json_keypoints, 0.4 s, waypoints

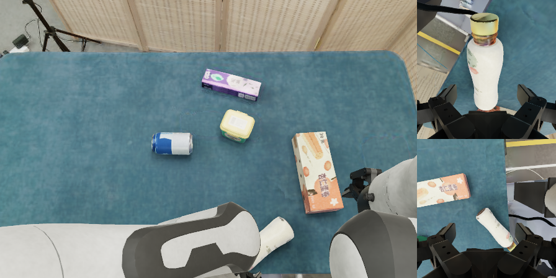R 328 -255 301, -3 0 -100, -100 3 3, 85. L 253 -92 103, 31 -39 -87, 79 61 0, 85. Camera 246 -8 850, 37 3 -93, 8 -100 0
{"right": {"points": [331.9, -254.1, 420.6, 380.6, -256.0, 299.0, 275.8, -253.2, 302.3]}, "left": {"points": [216.0, -45.1, 207.1, 294.5, -60.1, 103.3, 211.6, -124.4, 103.0]}}

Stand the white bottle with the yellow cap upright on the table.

{"left": {"points": [247.4, -90.1, 127.4, 325.7, -105.7, 23.6, 242.6, -169.9, 23.6]}}
